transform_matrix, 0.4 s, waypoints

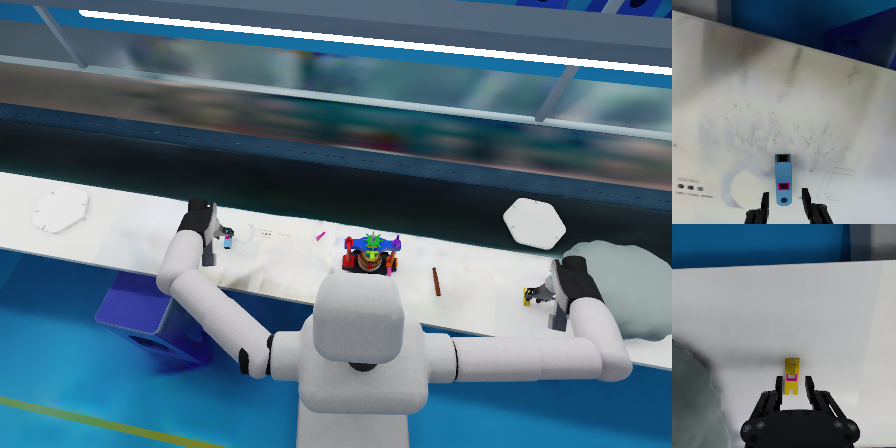R 263 -618 55, 0 0 -100, 21 98 0, 27. L 490 513 60, 18 2 -98, -9 100 0, 42. Camera -113 34 1297, 47 3 -88, 2 -100 -2
right matrix: -0.978 0.208 -0.001 0.263 0.208 0.978 0.000 -0.618 0.001 -0.001 -1.000 0.055; gripper: 0.027
left matrix: -0.980 -0.091 0.177 0.490 -0.089 0.996 0.021 0.513 -0.178 0.005 -0.984 0.060; gripper: 0.042

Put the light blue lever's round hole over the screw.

right matrix: -0.978 0.210 0.005 0.262 0.210 0.978 -0.001 -0.619 -0.006 0.000 -1.000 0.055; gripper: 0.026
left matrix: -0.980 -0.090 0.178 0.493 -0.089 0.996 0.016 0.513 -0.178 -0.001 -0.984 0.036
